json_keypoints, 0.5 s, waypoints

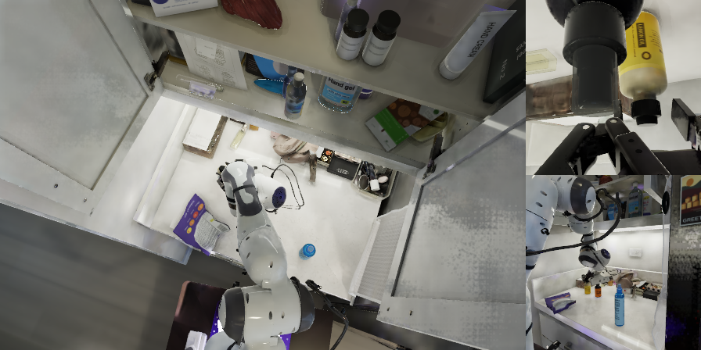R 622 220 105, 36 67 -65, -88 47 0, 49. Camera 224 -11 1433, 29 6 -95, 19 -98 0
{"arm": {"points": [579.4, 139.7, 182.4, 652.9, 203.9, 104.5, 591.9, 236.7, 104.8]}}

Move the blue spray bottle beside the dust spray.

{"arm": {"points": [542.0, 90.7, 250.0, 620.0, 147.6, 170.7, 561.8, 185.8, 171.4]}}
